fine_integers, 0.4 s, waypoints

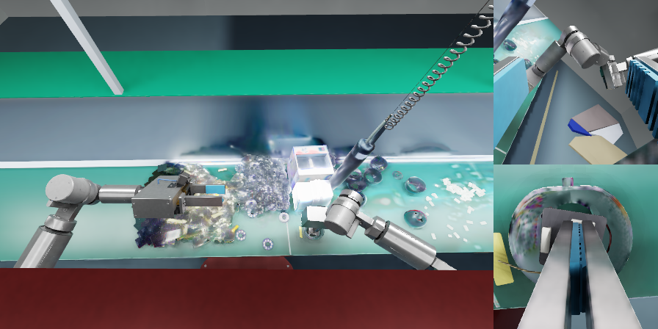R 244 -251 46, 0 0 -100, -7 -100 0, 0. L 245 68 366, 0 -100 0, -71 0 70, 58. Base. Head 0 60. Camera 59 1 834, 50 0 -87, 0 -100 0
24448,-25126,4584,31368,-1150,10,0,24504,6777,36552,14801,-6190,6187,5761,0,0,0,0,10501

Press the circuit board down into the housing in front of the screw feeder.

24454,-25136,4380,31375,-1134,20,0,24513,6785,36563,14800,-6191,6192,5770,-10,-2,-2,0,10480
